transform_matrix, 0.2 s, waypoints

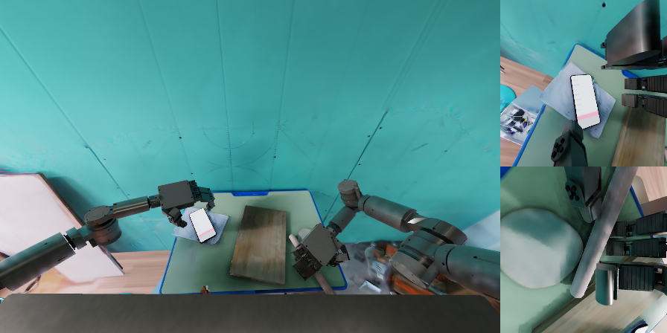R 298 -225 11, 3 3 -100, 19 -98 -2, 24, tips -60 -74 130, -65 -107 130, -38 -117 124, -5 -90 64. L 445 220 124, -5 3 -100, 80 -60 -6, 91, tips -59 64 141, -78 163 130, -58 192 128, -11 105 33. Base. Camera 55 -2 707, 75 0 -66, 0 -100 0
right matrix: 0.982 0.188 0.027 0.298 0.187 -0.982 0.030 -0.225 0.032 -0.025 -0.999 0.011; gripper: 0.024; thumb: -0.060 -0.074 0.130; index: -0.065 -0.107 0.130; middle: -0.038 -0.117 0.124; ring: -0.005 -0.090 0.064
left matrix: 0.597 0.801 -0.052 0.445 0.802 -0.596 0.032 0.220 -0.006 -0.061 -0.998 0.124; gripper: 0.091; thumb: -0.059 0.064 0.141; index: -0.078 0.163 0.130; middle: -0.058 0.192 0.128; ring: -0.011 0.105 0.033
base: 0.000 0.000 0.000

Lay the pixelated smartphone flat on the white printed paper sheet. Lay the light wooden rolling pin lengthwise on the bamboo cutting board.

right matrix: 0.982 0.188 0.027 0.298 0.187 -0.982 0.030 -0.226 0.032 -0.025 -0.999 0.011; gripper: 0.000
left matrix: 0.598 0.800 -0.052 0.445 0.802 -0.597 0.030 0.220 -0.007 -0.060 -0.998 0.124; gripper: 0.092; middle: -0.057 0.192 0.129; ring: -0.011 0.105 0.032
